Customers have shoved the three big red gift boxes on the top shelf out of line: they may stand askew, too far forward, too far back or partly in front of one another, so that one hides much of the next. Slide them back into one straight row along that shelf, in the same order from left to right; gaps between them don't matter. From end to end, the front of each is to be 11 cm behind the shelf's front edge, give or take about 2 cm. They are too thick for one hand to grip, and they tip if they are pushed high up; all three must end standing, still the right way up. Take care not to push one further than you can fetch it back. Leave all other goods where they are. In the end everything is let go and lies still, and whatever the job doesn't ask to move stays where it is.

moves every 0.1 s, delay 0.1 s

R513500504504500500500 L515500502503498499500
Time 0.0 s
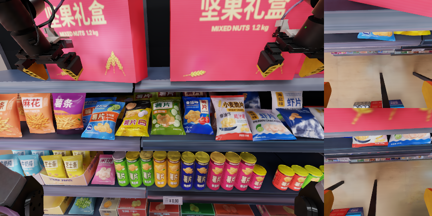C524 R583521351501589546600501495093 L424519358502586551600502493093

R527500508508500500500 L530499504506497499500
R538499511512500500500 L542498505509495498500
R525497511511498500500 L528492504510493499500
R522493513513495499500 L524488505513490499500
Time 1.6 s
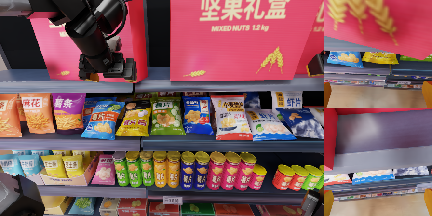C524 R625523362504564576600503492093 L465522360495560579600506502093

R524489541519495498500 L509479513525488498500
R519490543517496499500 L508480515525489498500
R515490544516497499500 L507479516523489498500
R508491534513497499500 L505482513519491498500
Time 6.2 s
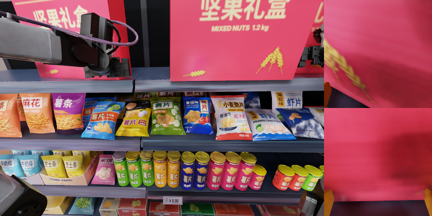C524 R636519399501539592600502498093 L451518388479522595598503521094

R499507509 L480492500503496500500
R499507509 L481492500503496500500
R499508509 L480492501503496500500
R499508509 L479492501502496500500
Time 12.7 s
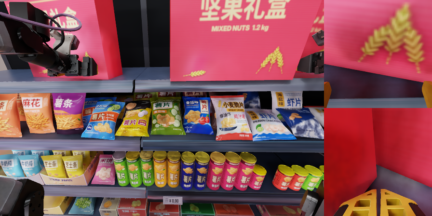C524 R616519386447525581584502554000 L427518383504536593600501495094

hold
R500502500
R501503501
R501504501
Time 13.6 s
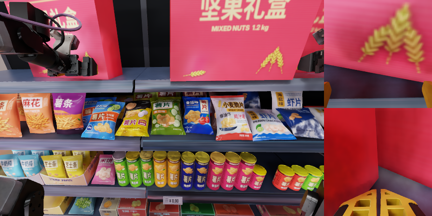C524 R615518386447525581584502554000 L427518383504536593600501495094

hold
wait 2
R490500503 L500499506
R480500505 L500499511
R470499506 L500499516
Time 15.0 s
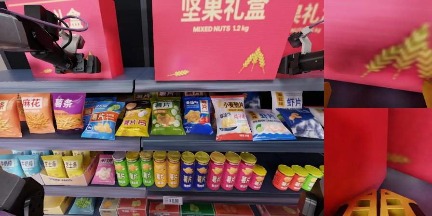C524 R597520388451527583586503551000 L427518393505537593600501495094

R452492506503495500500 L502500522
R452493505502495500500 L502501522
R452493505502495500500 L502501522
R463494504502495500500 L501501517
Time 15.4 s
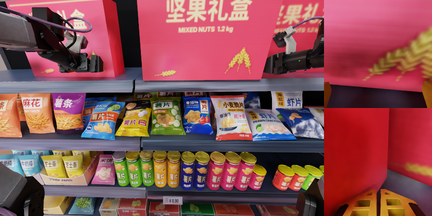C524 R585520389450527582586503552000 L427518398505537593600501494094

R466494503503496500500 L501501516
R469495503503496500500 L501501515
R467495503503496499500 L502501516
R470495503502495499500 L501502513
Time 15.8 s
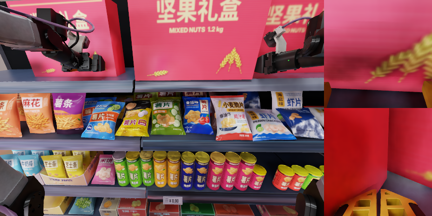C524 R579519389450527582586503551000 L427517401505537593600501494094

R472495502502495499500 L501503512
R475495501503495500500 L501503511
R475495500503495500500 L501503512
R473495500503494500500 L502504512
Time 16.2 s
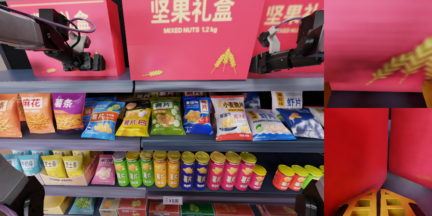C524 R575519390450527582586503551000 L427517403505536593600501494094

R472495501503494499500 L502504512
R472495500503494499500 L502504511
R473495500503494499500 L501505511
R477495500503494500500 L501505509
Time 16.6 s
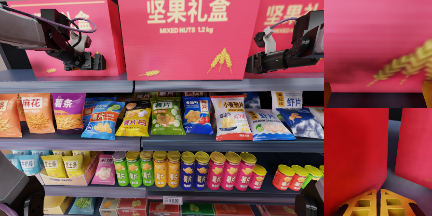C524 R572519390450527582586503551000 L427517405505536593600501495094

R480494500503494500500 L502506508
R482495499503494500500 L502505508
R482495499503494499500 L501505507
R482495499503494499500 L501505507
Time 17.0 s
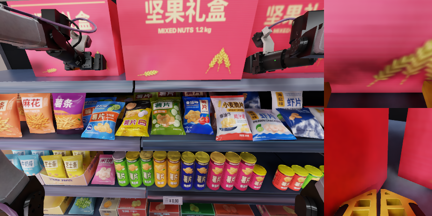C524 R571519390450527582586504551000 L427517405505536593600501495094

R482495499503494499500 L501505506
R484495499503494499500 L501504504
R490495499503496500500 L501503502
R495495499502497500500 L501502501
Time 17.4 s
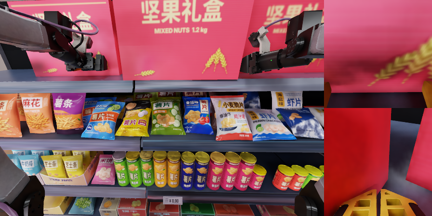C524 R567519391448526581584503554000 L427518407503535593600501496094

R498496499 L502502500
R498497499 L502502500
R498496499 L502502500
R498497499 L501502500
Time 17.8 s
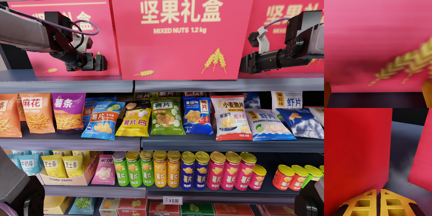C524 R567519390447526581584503554000 L427518407503535593600501496094

R499497499 L501502500
R500497499 L501502500
R500498500
R501498500
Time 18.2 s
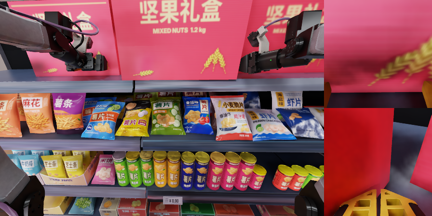C524 R566519390446525580583503556000 L427518407503535593600501496094

R501498500
R501498500
R501498500
R501498500
R501498500
hold
R501498500
R510495489501505499500 L500500496
R519492477500509499500 L500498493
R527491466500513500500 L500497491
R526502473497513501500 L500497491
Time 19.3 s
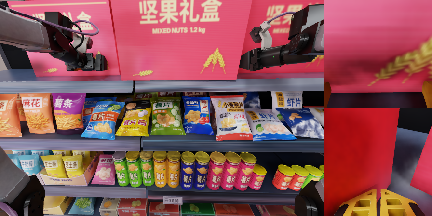C524 R566513386446522581583498555000 L427518407503535593600501496094

R525517473493517502514 L500495488
R522528473489521504506 L500493485
R524532468487525505500 L500492482
R512526475488526504508 L500490480
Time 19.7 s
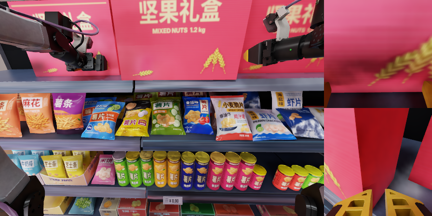C524 R566508374451518585586494551006 L427518407503535593600501496094

R499526486488526504514 L500488477
R488533496485526505508 L499485476
R500537504484524505500 L499487478
R506537509484526504519 L499488478
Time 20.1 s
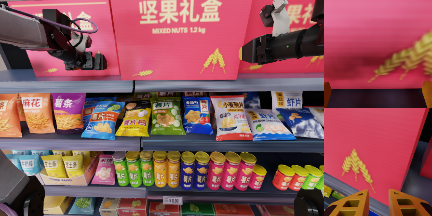C524 R556506365457518589589495545016 L427516406503535594600501496094

R505537513485528502519 L499489478
R490536511486526502511 L499488477
R500533511488525501500 L499488478
R505532514488528500519 L498487478
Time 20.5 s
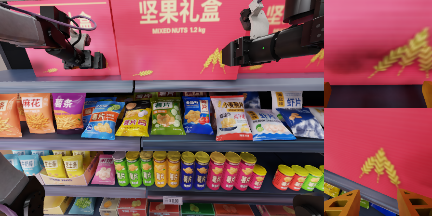C524 R544509364462522590592499540035 L427515404503536593600501496094

R503531517488529499519 L498487477
R490531516488528498510 L498486477
R500523515491526498500 L498486478
R503516517493528498518 L498485478
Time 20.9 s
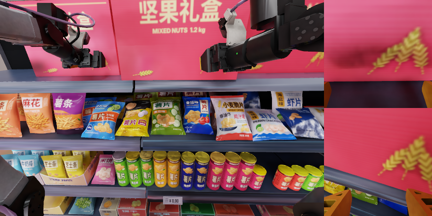C524 R533515365469530590595502533054 L427514402503536593600501496094

R500510516496528498518 L497484478
R488509517496527498510 L497482477
R496513515496524498500 L498481479
R499515517496525497514 L498479478
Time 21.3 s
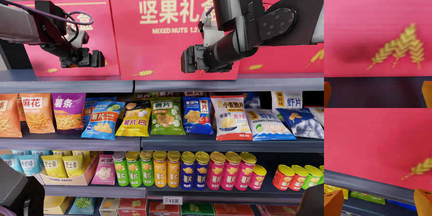C524 R523516367477534591597503524071 L428514400504537593600501496093

R497513517496525497514 L498477478
R490511517497523497508 L497475477
R487514518496522496509 L497471476503500500500
R490517519496522495508 L497467475503500501500
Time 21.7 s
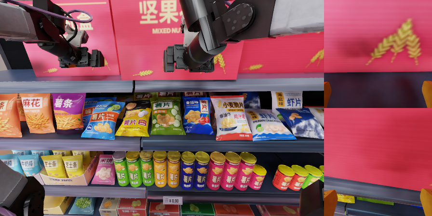C524 R513516370484537591599505516087 L428513398504539592600500495093

R501514529498521495505 L496465474504500501500
R513515537499518494500 L495465474504500501500
R523515543499517494500 L495467473503500501500
R526512549500515494500 L495468473
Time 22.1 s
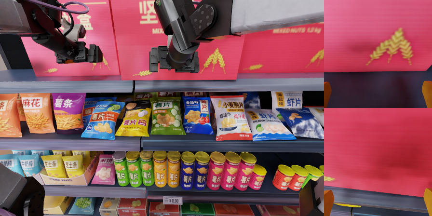C524 R505517375489540591599505510093 L428509395505537593600500495093

R523511551500513495500 L495469473
R522513555500512495500 L495469473
R520514554501511495500 L495470473
R518515550501510495500 L496472474
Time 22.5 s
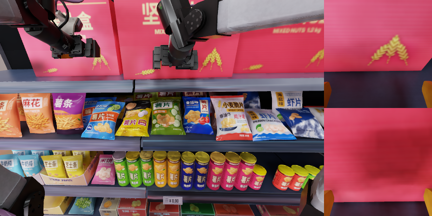C524 R507516386493540591600505506093 L428504392505537593600500495093

R517515544501509495500 L496475475
R518515535500510496500 L496478477
R518515533500510496500 L496478478
R519516532500510496500 L496478478
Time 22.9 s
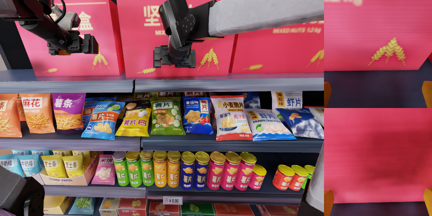C524 R507516394493540591600504506093 L428502391505537593600500495093

R519516532500510496500 L495477478
R519517531500510496500 L495477478503500501500
R520517531500511496500 L495477478503500501500
R520517531500511496500 L496477479503500501500
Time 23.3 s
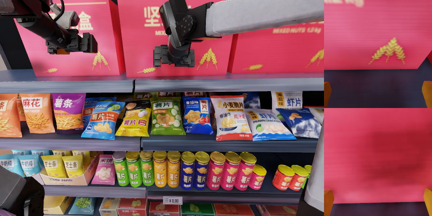C524 R507516397492540591600504507093 L428501390505538592600500495093

R520517531500511496500 L497477479503500501500
R521518529500511496500 L497478479503500502500
R521519525500511496500 L497480480503500502500
R521519523500511496500 L497481480503499502500
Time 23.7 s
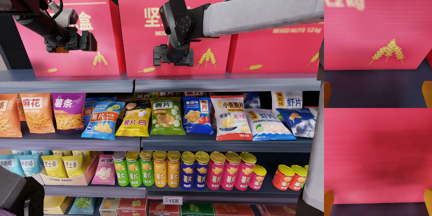C524 R507515400492540591600504507093 L428500389505538592600499495093

R521520522500511496500 L496481480503499501500
R521519522500511496500 L496481481503499501500
R521520523500511496500 L497482483503499501500
R520519520499511496500 L498488490
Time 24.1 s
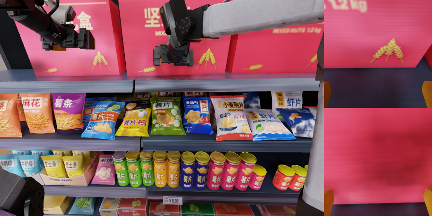C524 R507516401492539592600504507093 L427497386504536593600500495093

R518517514499510496500 L500498496
R514510506499508496500 L499506501
R511502501500506497500 L499507503
R510500500501506498500 L499506504
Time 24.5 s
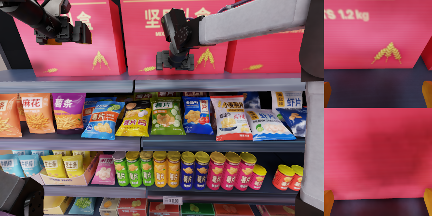C524 R509520406497541591600503503093 L427494384504535594600501496093

R509500500501505498500 L500504504
R508500499500505498500 L500504504
R506501499500503499500 L500504504
R504501499 L500504503
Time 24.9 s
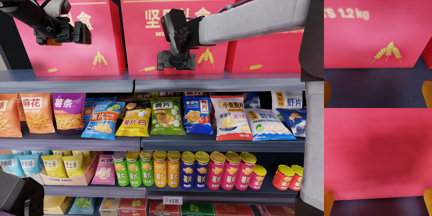C524 R511520406500540592600501499093 L427494384504535594600501496093

R502502499 L500503503
R501502499
R500502499
R501502499
R501502499
R501502499
R500502499
R500502499
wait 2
R509499487500499500500
R517496474501497500500
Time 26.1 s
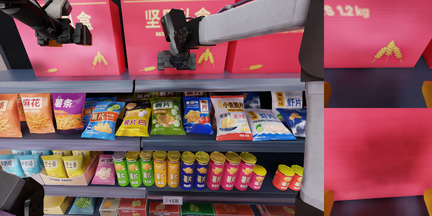C524 R512521406502540592600500497093 L427495384504536593600501496093

R519489468502495501500
R519469469508491505500
R522468474509488503500
R521473480509485503500
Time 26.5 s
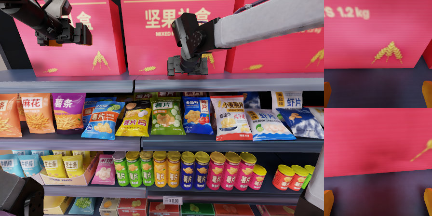C524 R524524398507542591600497494093 L427494384504535593600501496093

R519474486510483504500
R516474490511480504500
R513475492511479504500
R512473496512477504500
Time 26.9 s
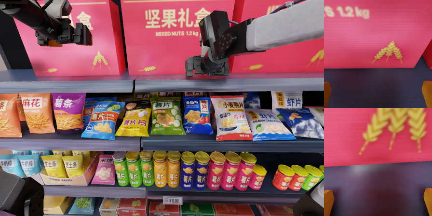C524 R540524394505540592600498496093 L427495384504535593600501496093

R509472499512476504500
R505473500512476504500
R493473499512478503500
R485473501512478502500
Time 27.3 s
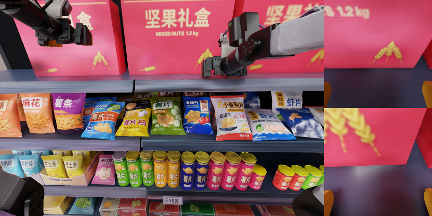C524 R554525395499537593600500501093 L427495384504536593600501496093

R482472504512480502500
R485472506512482502500
R485475506511483501500
R483479506510484501500
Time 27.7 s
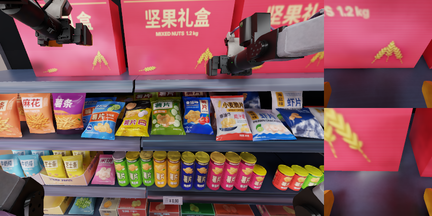C524 R558523397492534594600502508093 L427495384504536593600501496093

R482482506508484500500
R481484507507485500500
R482485507507485500500
R482482507508486500500
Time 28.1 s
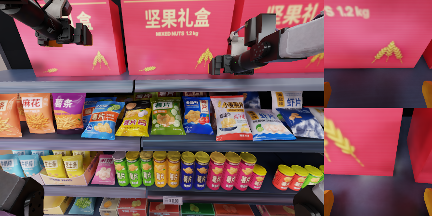C524 R560523399489532594599502510093 L427495384504536593600501496093

R482479506509486500500
R479478504509487500500
R477478503509487500500
R477478503508487500500
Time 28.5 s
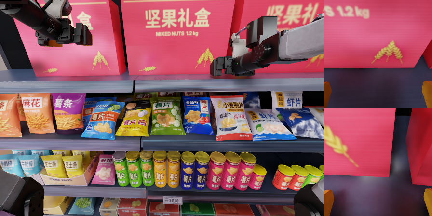C524 R561524400488532594599502512093 L427495384504536593600501496093

R477479502508487500500
R478479502508488500500
R480480502507489500500
R483483501506491500500
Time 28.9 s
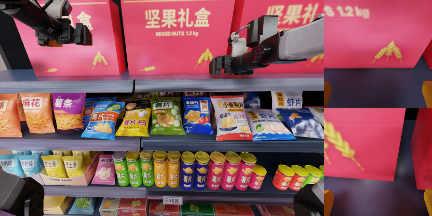C524 R559522400484529594599502516093 L427495384504536593600501496093

R488487501504494500500
R492491500502496500500
R495496500
R496500499
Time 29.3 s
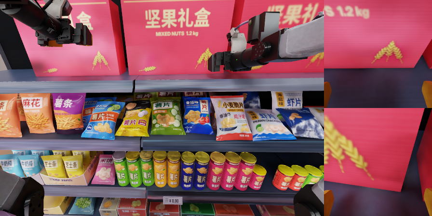C524 R557518401479525594598501522093 L427495384504536593600501496093

R498503499
R499504499
R501504500
R501504500
